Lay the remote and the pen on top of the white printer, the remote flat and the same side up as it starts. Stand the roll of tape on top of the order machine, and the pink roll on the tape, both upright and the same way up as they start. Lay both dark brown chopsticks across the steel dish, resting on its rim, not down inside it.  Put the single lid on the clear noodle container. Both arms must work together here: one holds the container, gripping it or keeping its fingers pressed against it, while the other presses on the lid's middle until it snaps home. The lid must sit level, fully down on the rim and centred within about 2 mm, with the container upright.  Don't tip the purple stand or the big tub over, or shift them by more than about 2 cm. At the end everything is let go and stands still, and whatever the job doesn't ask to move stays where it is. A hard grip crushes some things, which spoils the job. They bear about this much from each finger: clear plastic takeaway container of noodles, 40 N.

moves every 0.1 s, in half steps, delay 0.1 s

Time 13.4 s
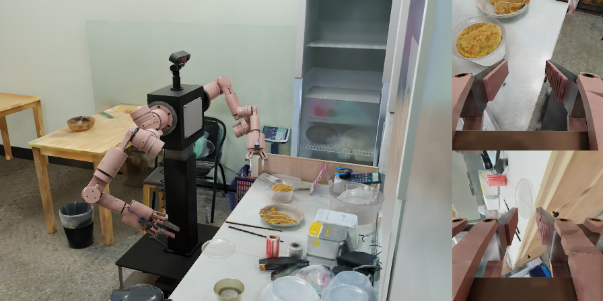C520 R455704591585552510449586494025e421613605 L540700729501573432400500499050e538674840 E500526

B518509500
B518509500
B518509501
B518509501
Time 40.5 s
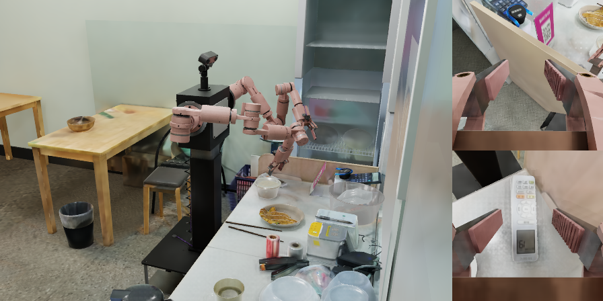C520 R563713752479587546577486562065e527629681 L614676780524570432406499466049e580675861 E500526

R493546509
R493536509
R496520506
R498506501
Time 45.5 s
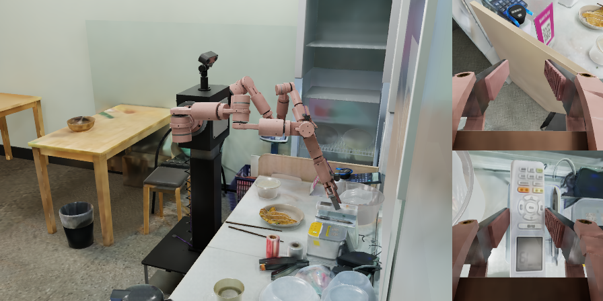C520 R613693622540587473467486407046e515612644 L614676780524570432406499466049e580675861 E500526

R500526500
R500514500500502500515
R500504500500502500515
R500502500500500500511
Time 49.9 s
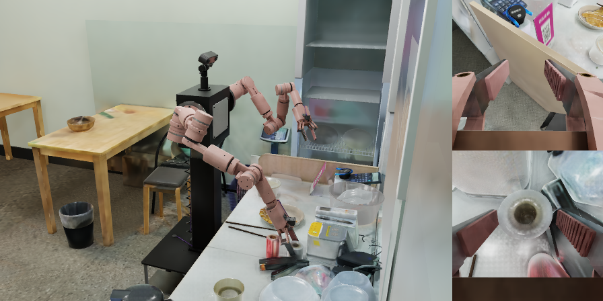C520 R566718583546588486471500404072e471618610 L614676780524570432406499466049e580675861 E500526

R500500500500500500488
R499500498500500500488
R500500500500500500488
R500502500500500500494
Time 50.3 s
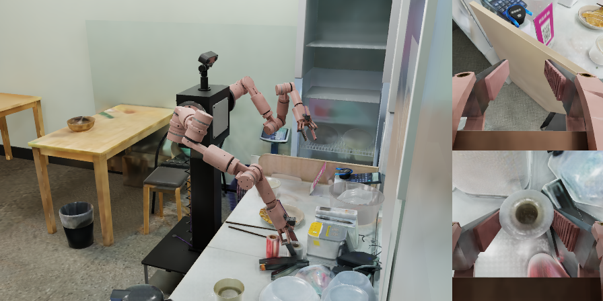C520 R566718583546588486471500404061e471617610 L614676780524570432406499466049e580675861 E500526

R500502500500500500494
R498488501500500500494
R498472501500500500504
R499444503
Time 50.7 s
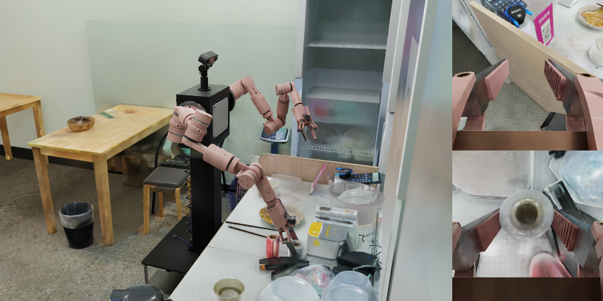C520 R566716584546588486471500404061e470616610 L614676780524570432406499466049e580675861 E500526

R496422501
R496410501
R499404503
R503402503
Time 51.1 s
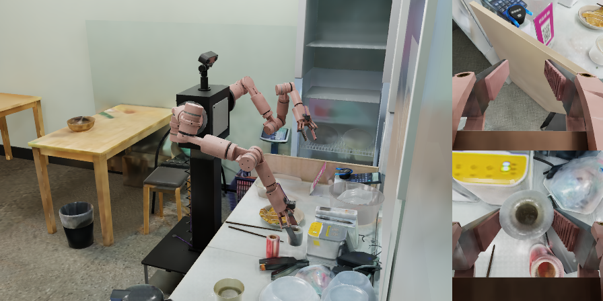C520 R565699585545588486471500404061e466611610 L614676780524570432406499466049e580675861 E500526

R503404503
R548432510501502497500e537500508
R593462517501506497500e588510519
R611490517500506500500
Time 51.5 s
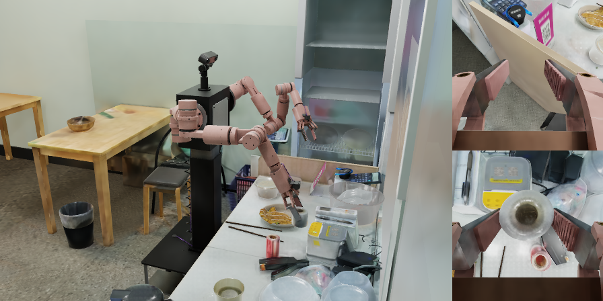C520 R571682585546587485469501405061e470609612 L614676779524570432406499466049e580675861 E500526

R616502509500506500500
R590526512
R561542516
R531540508
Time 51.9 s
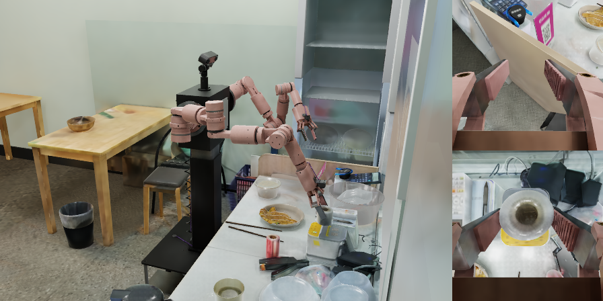C520 R593684588546588484466501406061e492612620 L614676780524570432406499466049e580675861 E500526

R512534504
R505528502
R500526500
R498514501500500500518
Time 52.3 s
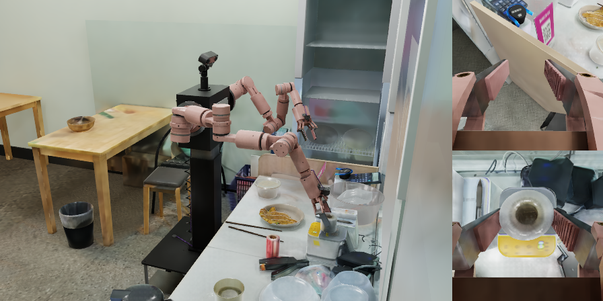C520 R596691588545588484466500406061e497616623 L614676780524570432406499466049e580675861 E500526

R498504501500500500518
R500502500500500500513
hold
hold
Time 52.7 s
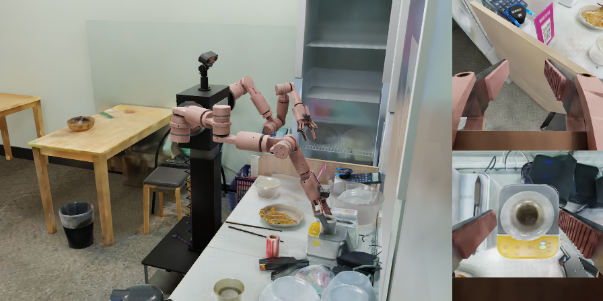C520 R596692589545588484466500406077e497616622 L614676780524570432406499466049e580675861 E500526

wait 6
R498488501
R496476501
R475462501
R456452501499502498500
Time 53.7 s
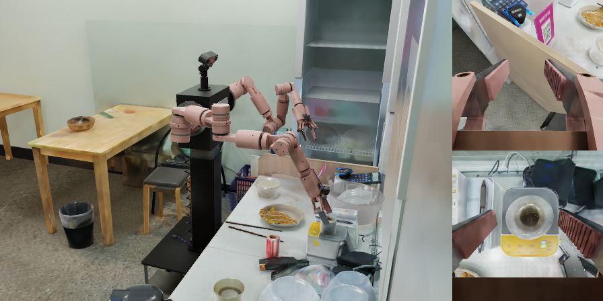C520 R595688590546588485466501406077e494615621 L614676780524570432406499466049e580675861 E500526

R422474496499504498500
R395504493499504498500
R385520488497506499495
R386524490497506499495
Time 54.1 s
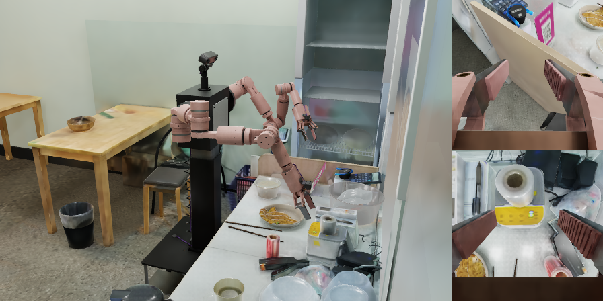C520 R577685589546587483463501407077e474610613 L614676780524570432406499466049e580675861 E500526

R390532489499504498500
R391538486499504498500
R402536488500506500500
R418534491
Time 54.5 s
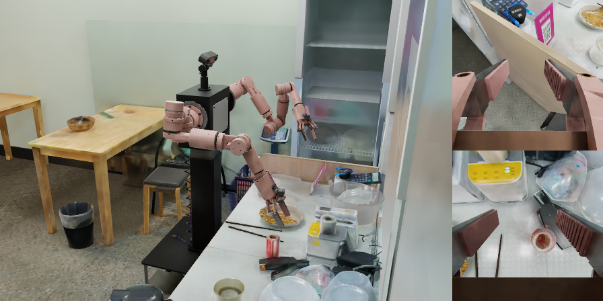C520 R553692587547586480460501408073e451609609 L614676780524570432406499466049e580675861 E500526

R444524493
R466514495500502500500
R486506497
R496502499
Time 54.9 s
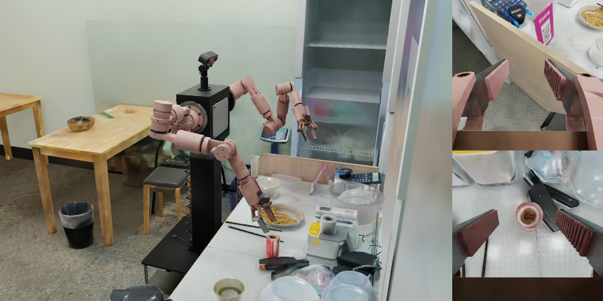C520 R542696585546586479458501409073e441609610 L614676780524570432406499466049e580675861 E500526

hold
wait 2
R501512497
R505522496
R504534494
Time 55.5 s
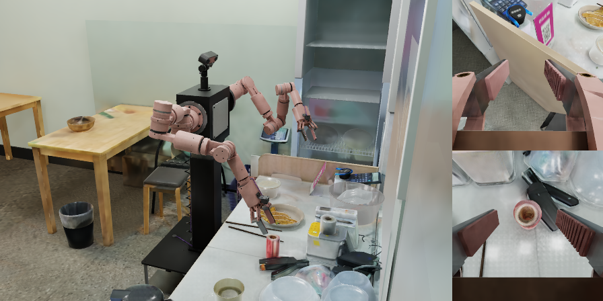C520 R542698585546586479458500409073e441609610 L614676780524570432406499466049e580675861 E500526

R509544495
R507548495500502500500
R507548495
R505538496
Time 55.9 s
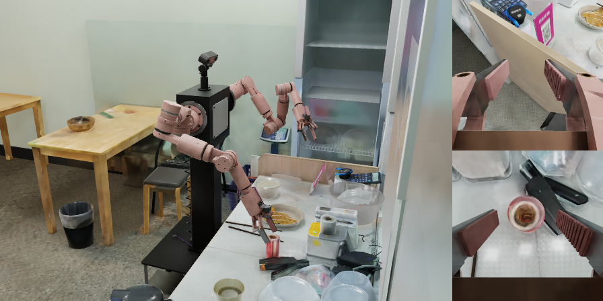C520 R544707583547586479457501410073e446609609 L614676780524570432406499466049e580675861 E500526

R503528497
R502516499
R500506500
hold
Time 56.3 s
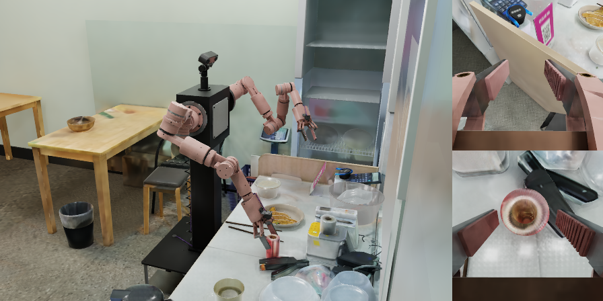C520 R545712583547586479457501410073e449610609 L614676780524570432406499466049e580675861 E500526

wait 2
R498500501500500500494
R500500500500500500494
R500500500500500500488
R500500500500500500488
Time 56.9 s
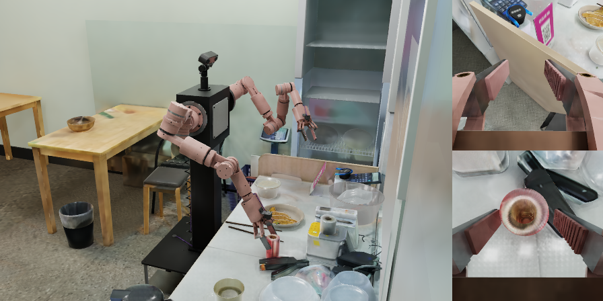C520 R545712583546586479457501410067e449610609 L614676780524570432406499466049e580675861 E500526

R500500500500500500488
R500500500500500500488
R500500500500500500488
R500502500500500500488
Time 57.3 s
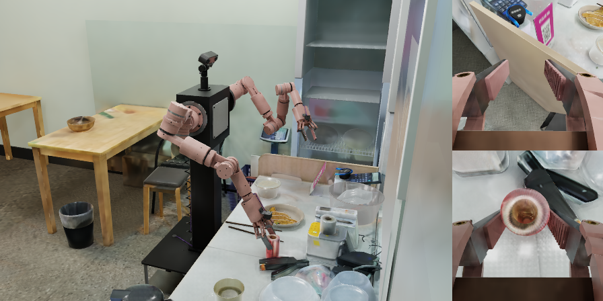C520 R545712583546586479457501410050e449610609 L614676780524570432406499466049e580675861 E500526

R500502500500500500488
R500500500501500502494
R500500500500500500494
R501486502500500500494
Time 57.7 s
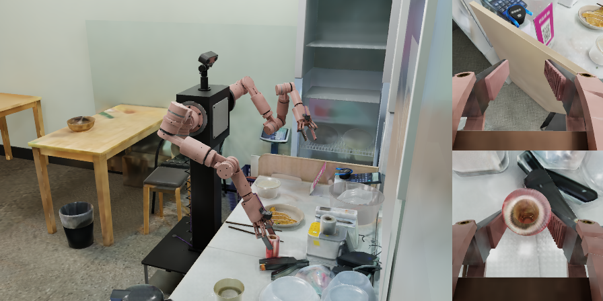C520 R545712583546586479457501410048e449610609 L614676780524570432406499466049e580675861 E500526

R499474504500500500504
R513444506
R522418509
R550406509500502500500
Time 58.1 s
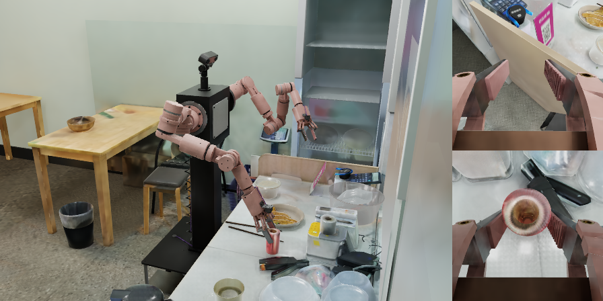C520 R546703584546587479457501410048e448609609 L614676780524570432406499466049e580675861 E500526

R574400509
R588402513
R590406512500500500500
R598414511
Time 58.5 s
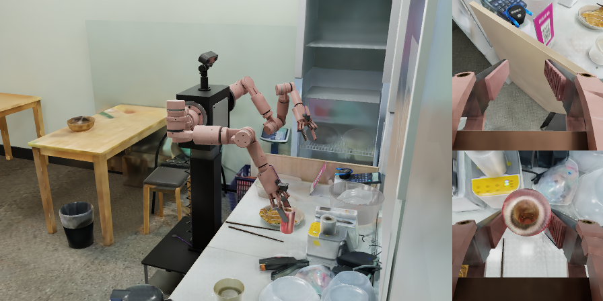C520 R560683586545587478456500410048e459608610 L614676779524570432406499466049e580675861 E500526

R602422510
R606430510499502498500e613498535
R608436510e621498552
R590484512
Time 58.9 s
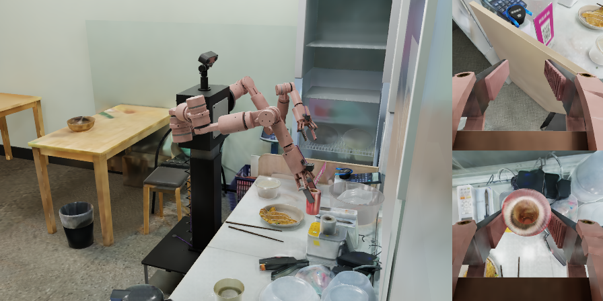C520 R583665587545586477455500411048e481606616 L614676779524570432406499466049e580675861 E500526

R571526514
R538536510
R515532507
R504528501
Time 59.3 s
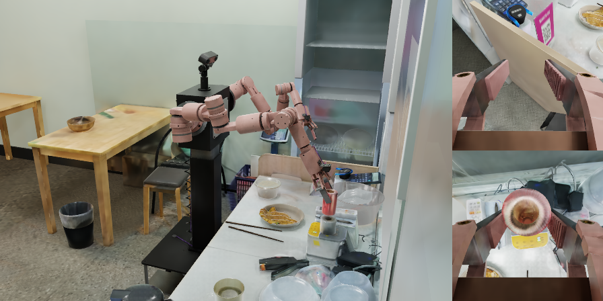C520 R596669589545586477456500410048e496608624 L614676780524570432406499466049e580675861 E500526

R500526500
R499514503500500500523
R498504501500500500523
R500502500502500499516
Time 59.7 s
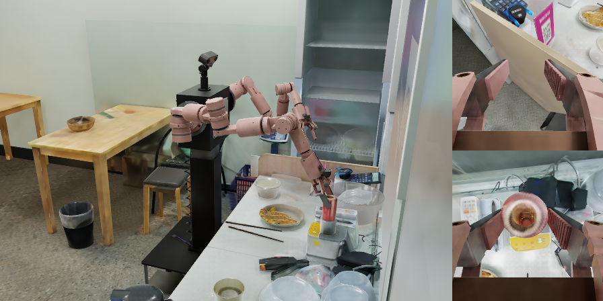C520 R596673589545586477456500410060e496610623 L614676780524570432406499466049e580675861 E500526

hold
hold
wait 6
R497486503
R495472504
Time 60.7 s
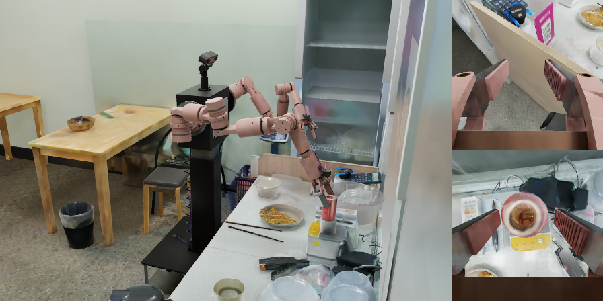C520 R596673589545586478456500410069e495609623 L614676780524570432406499466049e580675861 E500526

R471470521501498502494
R446472539501496504494
R426506548500496506488
R413542561502494506488
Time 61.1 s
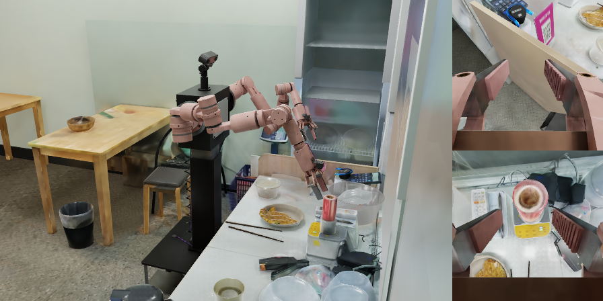C520 R588668596544587479457500410063e488607619 L614676780524570432406499466049e580675861 E500526

R407554565503494508488
R406554564503494508488
R409554567503492508488e437516478
R410554564503494508488e445516484
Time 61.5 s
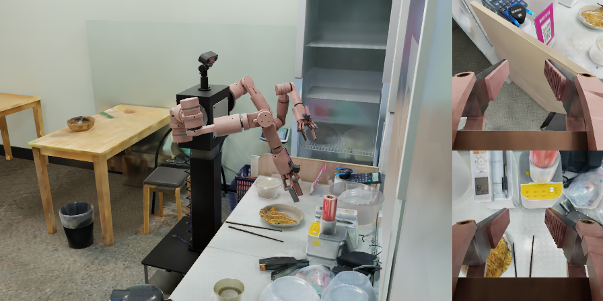C520 R568679611540590484462500408045e471607612 L614676780524570432406499466049e580675861 E500526

R413556565503494508488
R410560564503494508488
R412560563503494508488
R412562563503494508492
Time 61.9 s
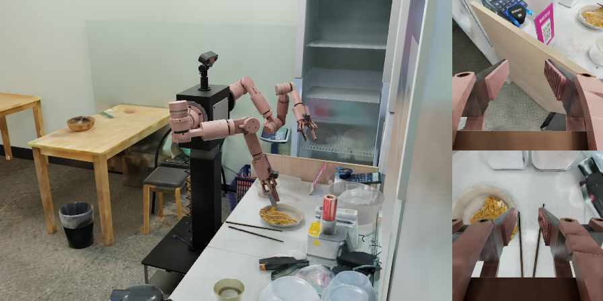C520 R548691626536593488466501406028e460609609 L614676780524570432406499466049e580675861 E500526

R421556558503494508500
R427550552501496508500
R451534535
R471522521501496502500
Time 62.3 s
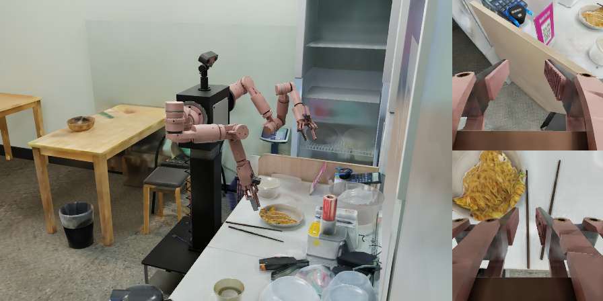C520 R532702637531595490468500405023e455610609 L614676780524570432406499466049e580675861 E500526

R488510509
R496502501
hold
hold
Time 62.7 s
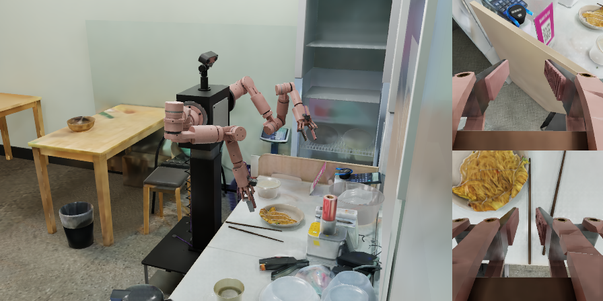C520 R529704639530595490470500405023e454610609 L614676780524570432406499466049e580675861 E500526

R499516498501500504500
R497530499502500506500
R496542499503500509500
R495552498504500511500
R495556498504500511500
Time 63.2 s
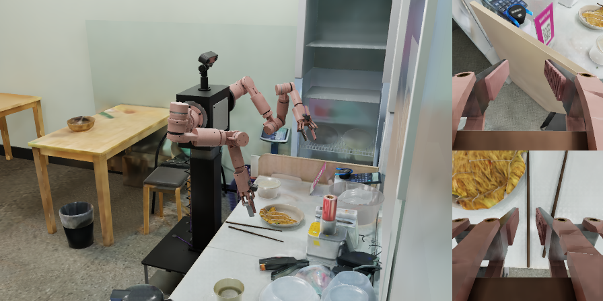C520 R529711638526596492469500405023e457611609 L614676780524570432406499466049e580675861 E500526

R495556498503500514500
R496544499502500512500
R496536501503500508500
R497520499
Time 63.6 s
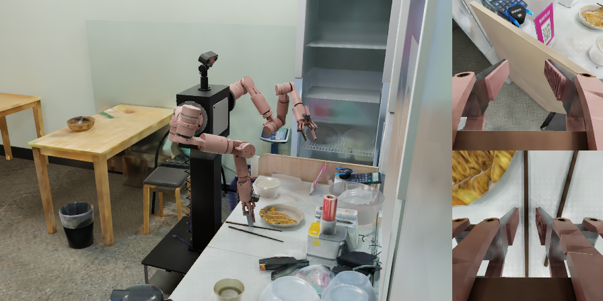C520 R528722638518598494470500405023e464613609 L614676780524570432406499466049e580675861 E500526

R498504501
hold
hold
R500502500500500500495
R500502500500500500495
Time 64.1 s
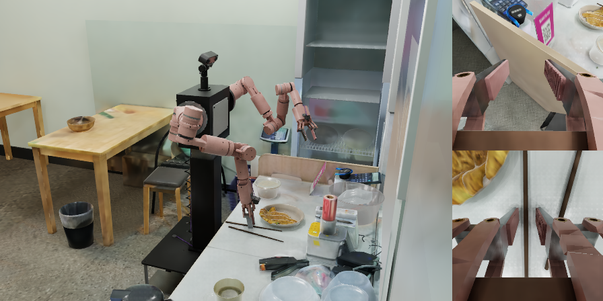C520 R528723638517598494470500405022e465614609 L614676780524570432406499466049e580675861 E500526

R500500500500500500490
R500500500500500500491
R500500500500500500492
R500500500500500500494
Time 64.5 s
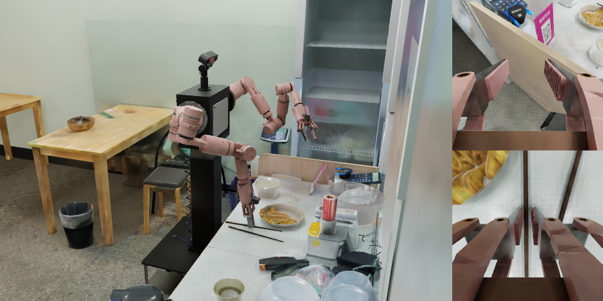C520 R528723638517598494470500405010e465614609 L614676780524570432406499466049e580675861 E500526

R500502500500500500495
R500502500500500500495
hold
hold
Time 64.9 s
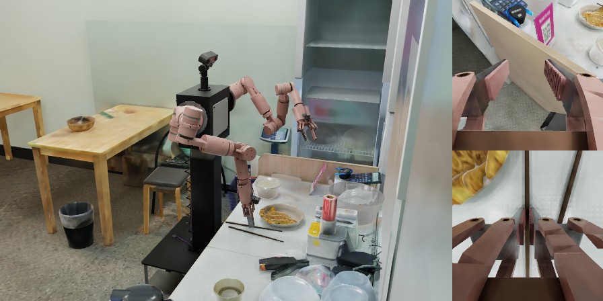C520 R528723638517598495470500405005e465614609 L614676780524570432406499466049e580675861 E500526

R498486494500500500505
R496470489
R512442491
R526422497
R565432527
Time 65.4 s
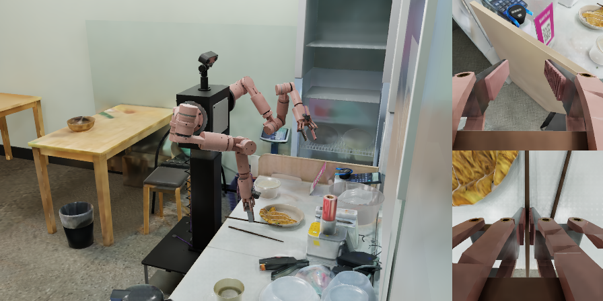C520 R529714637516599495470500405005e465612610 L614676780524570432406499466049e580675861 E500526

R596450559499498496500
R604472575
R602488582501498502500
R584516567e599540543
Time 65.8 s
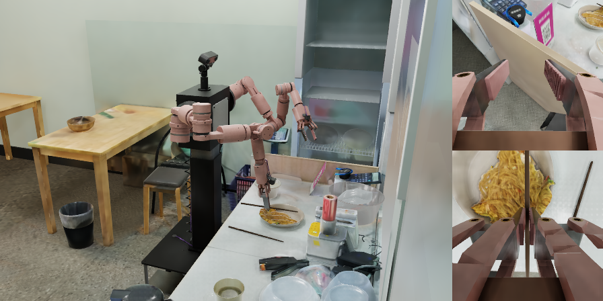C520 R547705649517598494469500405005e481613615 L614676779524570432406499466049e580675861 E500526

R568538552e573548537
R536542529
R513536512
R503530503
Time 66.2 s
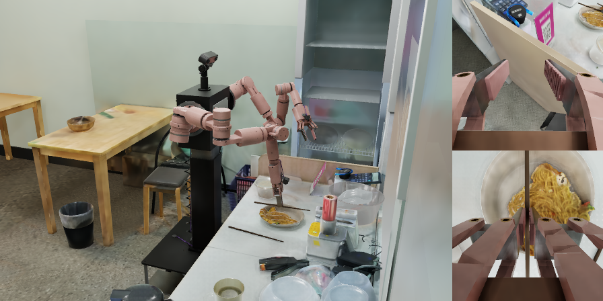C520 R560711658516599495471500404005e497620622 L614676780524570432406499466049e580675861 E500526

R500528500
R500516500500500500514
R498504501500500500513
R500500500500500500509
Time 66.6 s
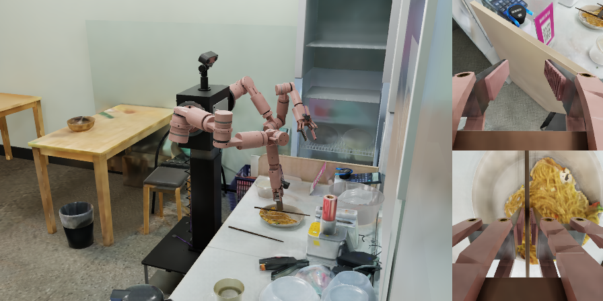C520 R560715658516599495470500405012e497622622 L614676780524570432406499466049e580675861 E500526

hold
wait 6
R498488501
R498474501
R484454485499502498500
